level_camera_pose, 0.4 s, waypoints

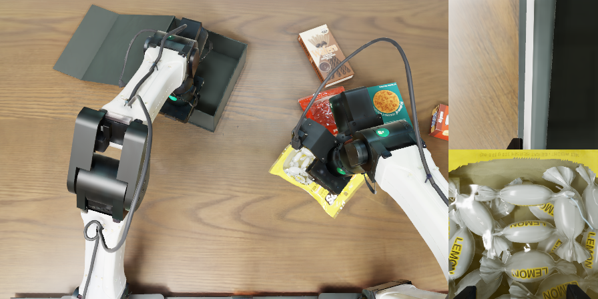R 200 793 233, -18 98 13, 62 1 79, 44. L -78 858 384, -2 100 2, 38 -1 92, 3. Camera 903, 1 95 33, 100 -2 0
R550698308482598513562501579044 L480714346498600502538499592003

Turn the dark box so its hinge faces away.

R547708293482598509555503584000 L474713330500600500575500566000
